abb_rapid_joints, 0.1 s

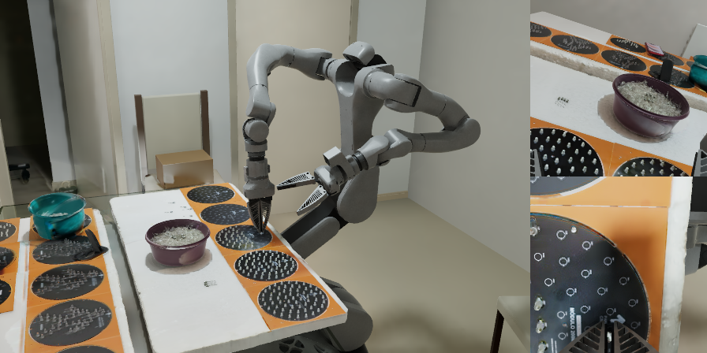R joints 22 12 -125 -76 -85 49 -20, 418 146 60, 0 13 -99, -100 0 0, 4. L joints 155 0 -14 -167 -33 28 7, 364 264 204, 93 0 -37, 12 -95 29, 119. Camera 977 1675 840, -33 -88 -34, -94 35 0
T_ROB_R: MoveAbsJ [22.2,12.1,-124.9,-76.0,-84.8,49.1,-20.4], vmax, fine, tool0;
T_ROB_R: g_MoveTo 3.6;
T_ROB_L: MoveAbsJ [155.4,-0.5,-14.5,-167.2,-32.9,27.9,6.6], vmax, fine, tool0;
T_ROB_L: g_MoveTo 119.2;

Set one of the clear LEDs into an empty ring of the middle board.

T_ROB_R: MoveAbsJ [21.2,11.8,-123.8,-75.7,-85.6,50.7,-19.9], vmax, fine, tool0;
T_ROB_R: g_MoveTo 15.6;
